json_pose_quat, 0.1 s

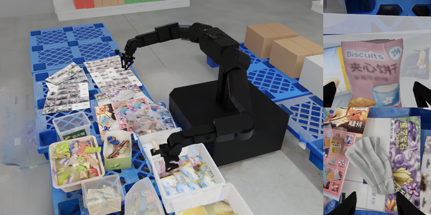R 425 -495 232, 44 26 -86, 17 -96 -20, 47. L 448 375 121, 24 -22 -95, -8 -98 20, 94. Camera 867 1484 1270, -28 -78 -56, -94 34 0
{"right": {"position": [0.425, -0.495, 0.232], "rotation": [0.121, -0.962, -0.059, -0.236], "gripper": 0.047}, "left": {"position": [0.448, 0.375, 0.121], "rotation": [0.106, 0.986, -0.030, 0.125], "gripper": 0.094}}

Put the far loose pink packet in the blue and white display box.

{"right": {"position": [0.425, -0.495, 0.231], "gripper": 0.048}, "left": {"position": [0.444, 0.372, 0.095], "rotation": [0.106, 0.988, -0.030, 0.110]}}
